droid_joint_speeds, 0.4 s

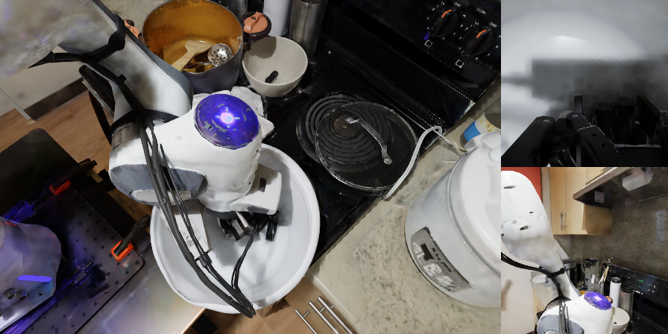R joints -17 8 -20 -154 8 157 -29, 303 -236 33, -8 6 -100, 29 96 3, 51. Camera 187 -409 660, 35 29 -89, 65 -76 0

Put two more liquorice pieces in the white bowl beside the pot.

[0.01, 0.01, -0.01, 0.01, 0.01, 0.00, -0.01, 0.39]
